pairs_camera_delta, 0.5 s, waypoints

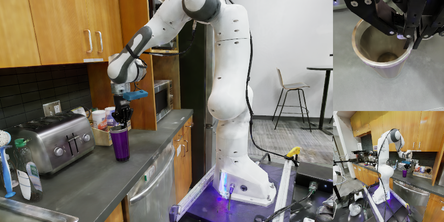R -204 81 1013, 5 98 20, 51 -19 84, 7. Camera 474, -5 -97 -25

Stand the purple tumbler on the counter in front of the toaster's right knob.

position x=-3 y=+12 z=+0 rotation rx=+0.4 ry=-0.2 rz=+1.2 grip=-7
